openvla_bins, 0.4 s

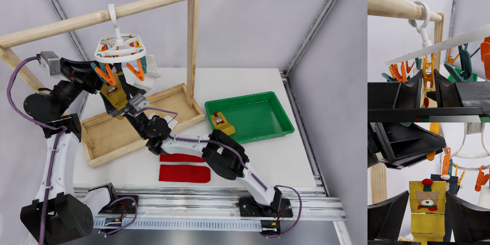R -234 -113 649, -53 -79 -30, 72 -61 34, 73. L -231 -171 577, 65 -76 0, 70 60 -39, 19. Camera 864, -1 -52 -86

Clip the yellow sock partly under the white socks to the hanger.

129 125 125 129 128 127 184 128 128 128 128 128 128 18
